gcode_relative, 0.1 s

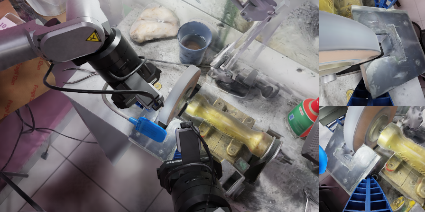R 426 -136 44, 51 47 -72, 69 -72 2, 0. L 475 -20 18, 3 -53 -85, -97 18 -15, 0. Camera 249 -199 750, 30 22 -93, 59 -81 0

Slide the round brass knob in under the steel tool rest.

T1 G91 G1 X0.4 Y0.0 Z-0.3
T2 G91 G1 X5.8 Y1.0 Z3.6 A-0.6 B0.1 C0.6 S0.0
